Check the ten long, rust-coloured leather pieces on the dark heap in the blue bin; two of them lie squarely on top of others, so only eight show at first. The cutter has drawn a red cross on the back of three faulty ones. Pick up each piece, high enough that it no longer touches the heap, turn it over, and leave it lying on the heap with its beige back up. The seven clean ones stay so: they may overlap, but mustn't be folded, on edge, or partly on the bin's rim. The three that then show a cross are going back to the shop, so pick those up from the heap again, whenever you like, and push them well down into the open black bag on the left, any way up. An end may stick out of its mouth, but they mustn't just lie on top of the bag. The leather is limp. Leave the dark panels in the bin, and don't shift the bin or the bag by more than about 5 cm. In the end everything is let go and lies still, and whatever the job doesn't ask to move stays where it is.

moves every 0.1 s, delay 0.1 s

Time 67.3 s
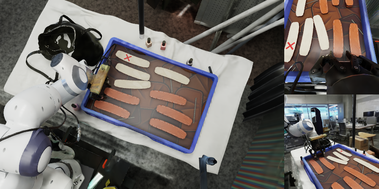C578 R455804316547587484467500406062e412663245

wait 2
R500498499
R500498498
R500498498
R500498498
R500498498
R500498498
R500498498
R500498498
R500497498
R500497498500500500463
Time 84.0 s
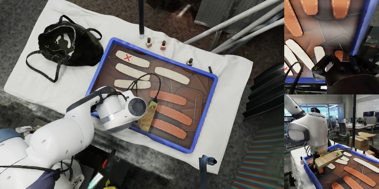C578 R480805287484598507465500406040e419661232

R500501499499500500485
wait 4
R500487499499499498490
R501474499498499496490
R504452498497499493490
R505433498498500490490
R509420496498500488490
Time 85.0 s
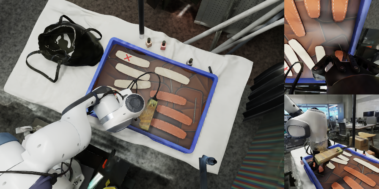C578 R481800287489599502466498406040e417660227

R513415494498501487490
R518416491497501486490
R523419489496501485490
R528432488495501486490
R532444488495502487490
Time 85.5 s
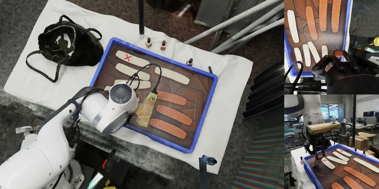C578 R487771285507600498466500406040e405658210

R531460490496502490490
R529471491496502493490
R523481494497502495490
R518486497497501497490
R511490500
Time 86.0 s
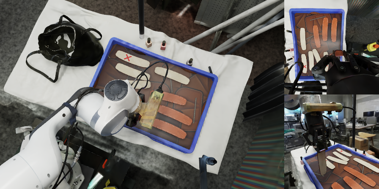C578 R497758280519598494464501407040e401659206

R507493501
R505495502
R505497502
R505497502
R505497502
